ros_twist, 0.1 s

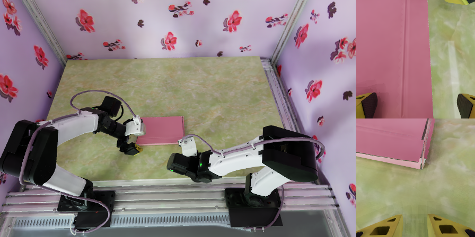R 168 -69 33, 66 16 -73, 26 -97 2, 21. L 220 114 69, -3 -68 -73, -100 0 4, 78. Camera -181 -34 848, 54 0 -84, -2 -100 -1

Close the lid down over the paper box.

right_twist: {linear: {x: 0.000, y: 0.000, z: 0.000}, angular: {x: 0.00, y: 0.00, z: 0.00}}
right_gripper: {position: 0.022}
left_twist: {linear: {x: 0.003, y: -0.001, z: -0.008}, angular: {x: -0.01, y: -0.04, z: 0.00}}
left_gripper: {position: 0.080}
